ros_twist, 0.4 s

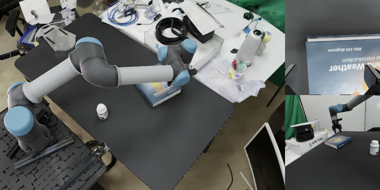R 756 -310 86, -17 6 -98, -94 29 18, 85. Camera -21 -758 1310, 40 37 -84, 67 -74 -1

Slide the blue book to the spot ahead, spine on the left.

twist: {linear: {x: -0.029, y: 0.003, z: -0.066}, angular: {x: -0.01, y: 0.00, z: 0.01}}
gripper: {position: 0.085}
